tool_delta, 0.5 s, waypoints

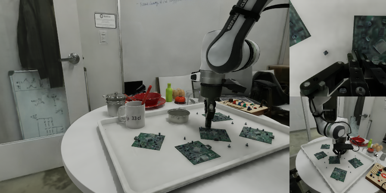R 246 279 622, 1 100 0, -24 0 -97, 2. Camera 305, 0 25 97, 100 2 0

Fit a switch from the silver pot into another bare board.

R501500500500500500501
